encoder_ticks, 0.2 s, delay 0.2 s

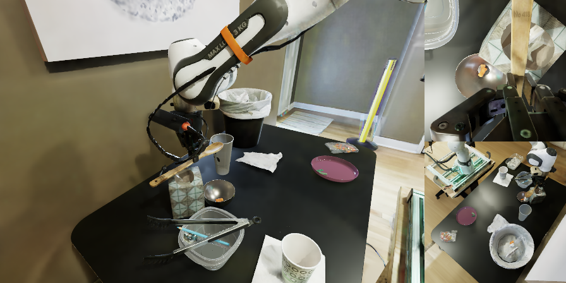R joints 27 35 -12 -94 7 128 104, 657 201 207, 0 -1 -100, 100 -3 0, 16. Camera 224 581 567, 60 -65 -47, -75 -66 -3
2353,2447,1916,979,2129,3505,3232,16

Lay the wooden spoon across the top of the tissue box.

2355,2484,1923,1045,2135,3478,3246,0
